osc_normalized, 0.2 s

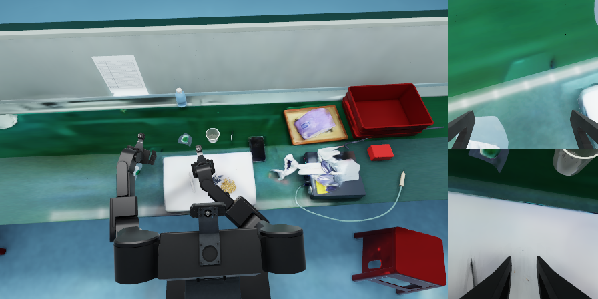R 449 45 55, 55 9 -83, 19 -98 2, 25. L 529 328 39, 47 -15 -87, -27 -96 2, 96. Camera -90 -30 1234, 47 -3 -88, -5 -100 0

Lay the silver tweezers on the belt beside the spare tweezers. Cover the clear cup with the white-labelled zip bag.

[-0.225, 0.182, -0.008, 0.007, -0.008, 0.048, 0.46, -0.123, 0.222, -0.028, -0.002, 0.003, 0.000, -0.94]
